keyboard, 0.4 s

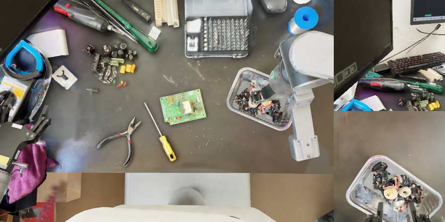R 178 765 140, 0 100 0, -98 0 -19, 37. L -335 700 112, 25 27 93, 97 1 -26, 70. Camera 855, -6 99 15, 100 6 0

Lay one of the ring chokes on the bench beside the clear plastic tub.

R> d4 w1 q12 x1
